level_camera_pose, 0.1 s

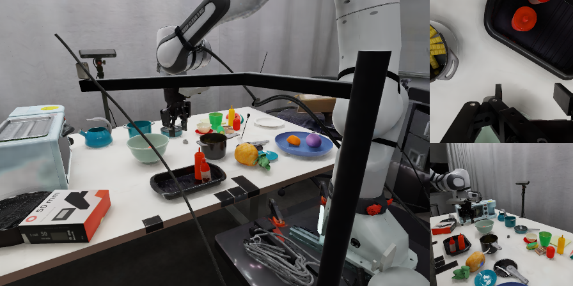R -130 326 906, 4 100 -1, -49 1 -87, 67. Camera 485, 0 38 93, 100 0 0
R467581477504600499451501413067

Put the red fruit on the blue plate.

R459584484511599498461502408067
